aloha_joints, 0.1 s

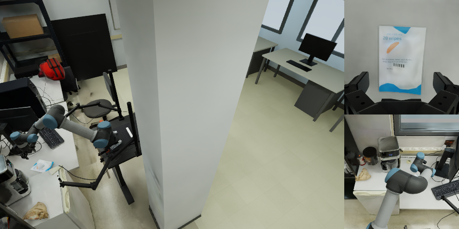R joints -210 -39 77 -128 -90 13, 708 -254 194, 0 -1 -100, -68 -74 0, 85. Camera 105 1412 1740, -38 -64 -67, -86 52 0
[-3.664, -0.683, 1.343, -2.234, -1.579, 0.223, 1.00]

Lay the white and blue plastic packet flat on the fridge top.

[-3.669, -0.616, 1.311, -2.266, -1.578, 0.218, 1.00]
